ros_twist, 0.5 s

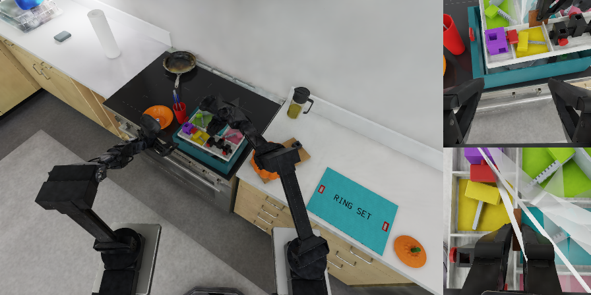R 539 48 168, 22 44 -87, 87 -48 -3, 9. L 427 208 250, 61 -51 -60, -64 -77 0, 78. Camera -99 -23 1082, 51 2 -86, 5 -100 1

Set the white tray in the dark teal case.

right_twist: {linear: {x: 0.006, y: 0.014, z: -0.023}, angular: {x: 0.01, y: 0.00, z: 0.01}}
right_gripper: {position: 0.000}
left_twist: {linear: {x: 0.000, y: 0.000, z: 0.000}, angular: {x: 0.00, y: 0.00, z: 0.00}}
left_gripper: {position: 0.078}
